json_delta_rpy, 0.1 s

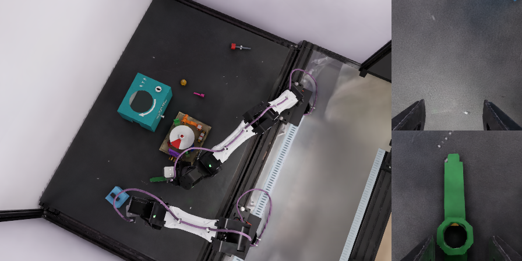R 322 221 24, 62 36 -70, 50 -87 0, 38. L 330 380 86, 23 13 -97, 50 -87 0, 42. Camera 192 275 1369, 9 -20 -98, -90 -43 0

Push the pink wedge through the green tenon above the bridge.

{"right": {"position": {"x": -0.7, "y": 0.1, "z": 16.0}, "rotation": {"roll": 0.2, "pitch": -0.1, "yaw": 0.0}, "grip": 0.45}, "left": {"grip": 0.49}}
